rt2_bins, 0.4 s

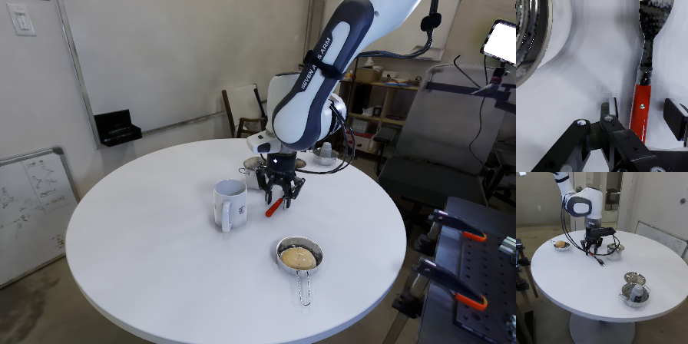R 560 15 12, -1 0 -100, -99 -17 1, 48. Camera 246 530 424, 53 -71 -47, -79 -62 4

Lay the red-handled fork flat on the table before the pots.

0 129 129 128 128 128 126 255
